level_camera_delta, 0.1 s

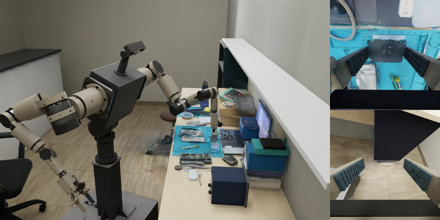R -336 856 1073, 65 70 -29, -19 -23 -96, 76. L 312 806 1670, 6 100 -1, -7 0 -100, 67. Base. Camera 853, 0 34 94, 100 0 0

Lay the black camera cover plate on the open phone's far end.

R500500500 L488506540497500506493 B500500499
